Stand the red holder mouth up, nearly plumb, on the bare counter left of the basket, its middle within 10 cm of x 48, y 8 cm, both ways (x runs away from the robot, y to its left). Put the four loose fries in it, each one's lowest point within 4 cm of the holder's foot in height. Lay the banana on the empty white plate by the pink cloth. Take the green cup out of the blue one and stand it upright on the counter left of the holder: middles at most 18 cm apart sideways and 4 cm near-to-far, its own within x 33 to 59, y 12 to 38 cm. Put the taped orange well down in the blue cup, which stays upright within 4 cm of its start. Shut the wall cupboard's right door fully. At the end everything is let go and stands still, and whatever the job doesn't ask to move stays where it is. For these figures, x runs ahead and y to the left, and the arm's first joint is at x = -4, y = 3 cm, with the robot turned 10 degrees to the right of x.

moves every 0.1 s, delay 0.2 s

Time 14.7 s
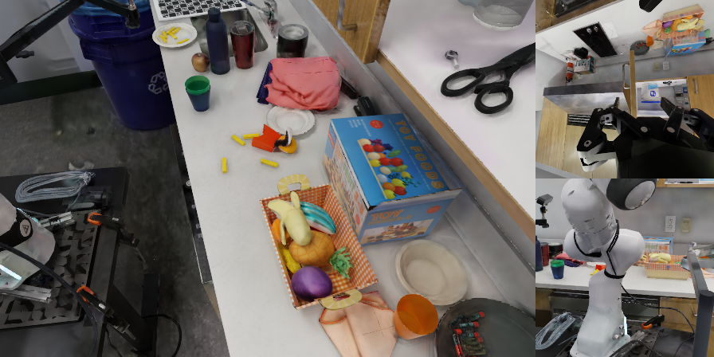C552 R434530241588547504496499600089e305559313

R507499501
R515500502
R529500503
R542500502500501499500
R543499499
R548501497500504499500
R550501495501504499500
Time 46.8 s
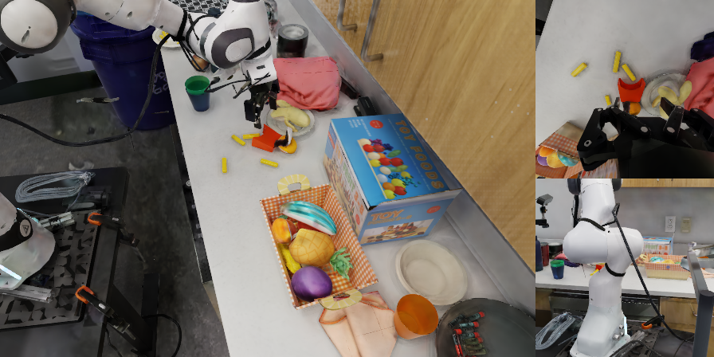C552 R497685446512599493549500587088e401568388

R493493487498502497500
R493493487498502498500
R492495488498502499500
R491499490
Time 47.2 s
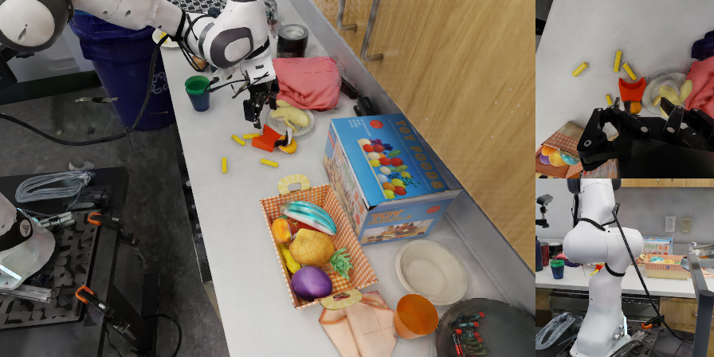C552 R497684446514599493550499587088e400567388

R493503492
R495505495
R498505498
R501503501
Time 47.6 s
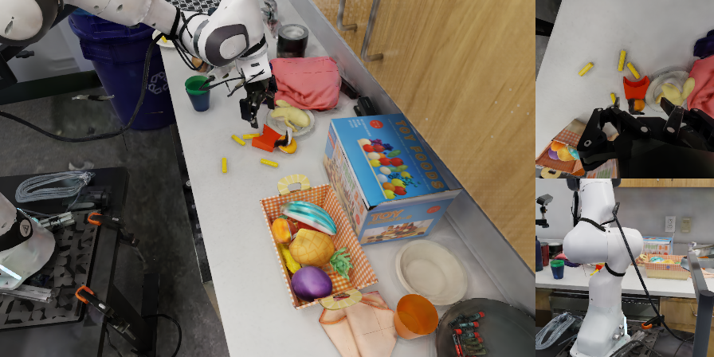C552 R495682443515599491551500586088e398564387

R502501502
R503501503
R503501503
R503501503
R503501502
R503501502
R503501502
R503501502
R502501502
R501502501
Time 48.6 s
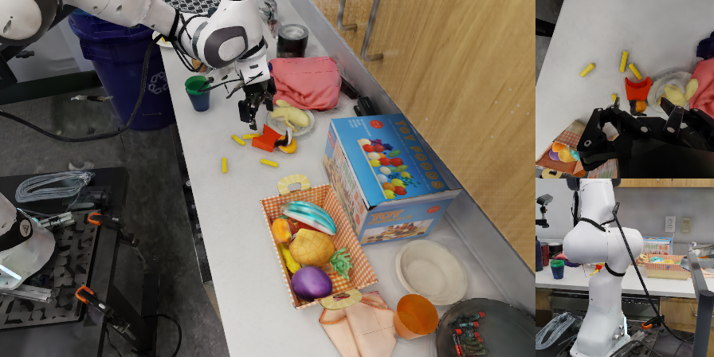C552 R494683443514599491551500586088e398564387

R501502501
R500502500
hold
hold
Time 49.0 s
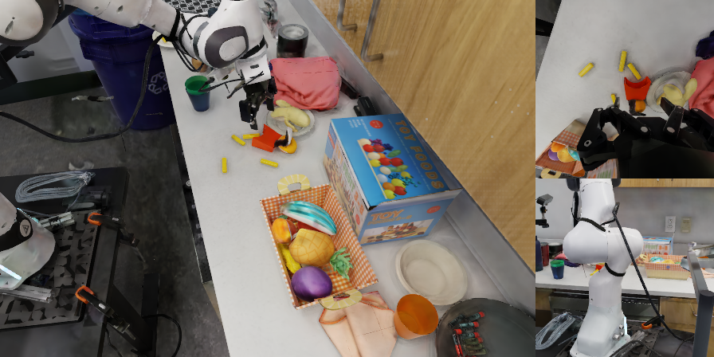C552 R495683443515599491551500586088e398564387

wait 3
R497503501499500498500
R494507502497499495500
R489516505494499489500
R485523507492499485500
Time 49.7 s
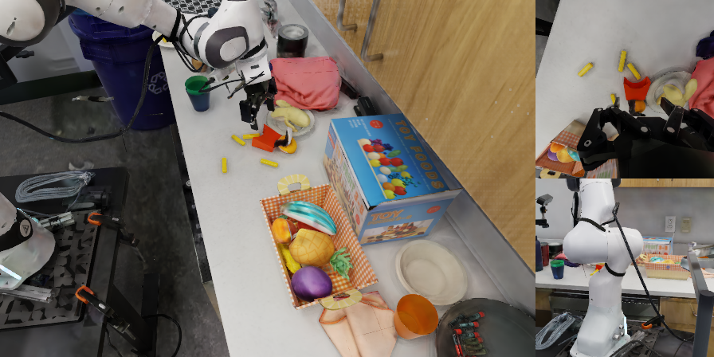C552 R495683443515598491551501586088e398565388

R484523507493499486500
R488523504496499490500
R495519499498499494500
R501515494500500496500
